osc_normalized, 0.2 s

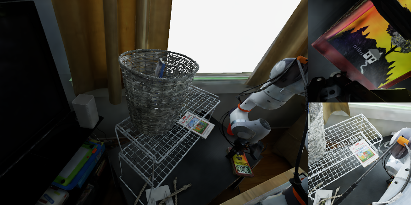R 380 -282 1, 17 8 -98, -39 92 0, 88. Camera 22 457 869, 73 -31 -61, -35 -94 6

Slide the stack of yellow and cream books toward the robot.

[-0.020, -0.005, 0.023, -0.018, 0.033, -0.024, -1.00]
